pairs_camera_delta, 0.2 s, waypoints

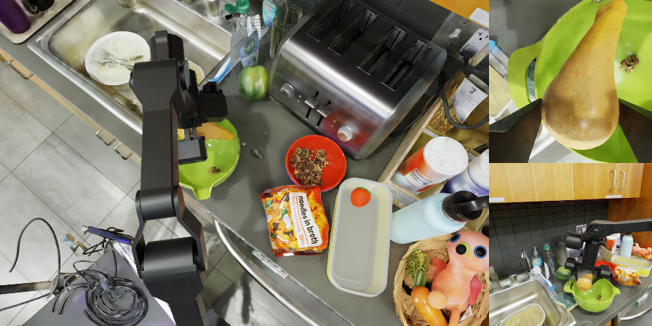R -114 -81 691, 5 16 99, 15 98 -16, 60. Camera 742, -2 -35 -94

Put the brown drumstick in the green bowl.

position x=-8 y=+21 z=+36 rotation rx=-2.6 ry=+1.0 rz=+0.1 grip=-41
